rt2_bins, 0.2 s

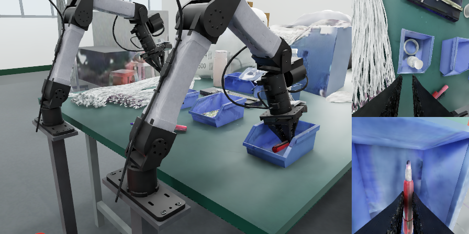R 422 -365 37, 16 -28 -95, 3 -96 29, 15. L 461 242 157, 33 -27 -90, 5 -95 31, 21. Camera -289 -683 357, 63 70 -33, 74 -67 0

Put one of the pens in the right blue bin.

0 128 128 128 128 128 128 226 128 128 128 128 128 128 196
